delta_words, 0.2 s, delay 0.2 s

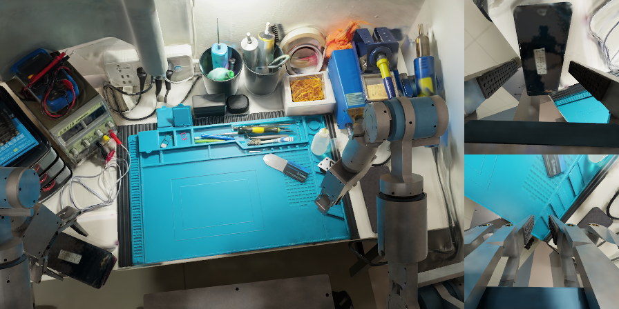R 206 941 327, 0 100 0, 75 0 66, 28. L -338 986 227, 12 99 -6, 39 1 92, 92. Camera 1000, 0 90 43, 100 0 0

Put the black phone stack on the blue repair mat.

R close 1 L down 1 tipaway 0 close 27
